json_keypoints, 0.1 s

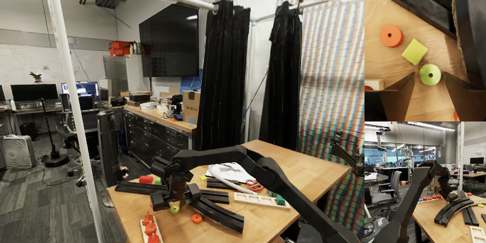R 497 181 17, 29 -10 -95, -34 -94 0, 47. Camera 29 552 519, 72 -64 -24, -67 -75 -1
{"arm": {"points": [462.5, 193.3, 131.3, 508.4, 212.3, 17.2, 485.8, 149.6, 17.1]}}

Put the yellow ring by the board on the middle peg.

{"arm": {"points": [462.8, 193.4, 130.3, 505.4, 202.9, 16.1, 489.3, 158.9, 16.1]}}
